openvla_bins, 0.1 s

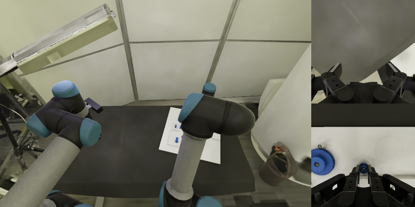R 329 105 1172, 2 70 72, 96 18 -20, 14. L -303 143 771, 4 67 74, 78 44 -44, 85. Camera 970, -2 -69 -72

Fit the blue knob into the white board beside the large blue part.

128 128 128 128 128 128 0 128 128 128 128 128 128 255
